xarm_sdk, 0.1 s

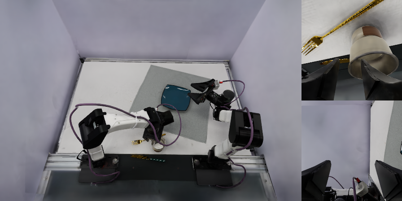R 356 -200 201, 68 73 -1, 0 -2 -100, 81. L 105 20 76, 9 -5 -99, -25 -97 2, 37. Camera -178 33 962, 52 0 -86, 1 -100 1
right.set_servo_cartesian([356.3, -200.2, 200.7, -90.8, -0.6, -42.7])
right.set_gripper_position(840)
left.set_servo_cartesian([105.0, 20.0, 76.1, 178.7, -5.6, -14.6])
left.set_gripper_position(388)

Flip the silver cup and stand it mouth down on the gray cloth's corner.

right.set_gripper_position(850)
left.set_servo_cartesian([104.9, 21.9, 74.9, 179.1, -5.5, -14.6])
left.set_gripper_position(378)
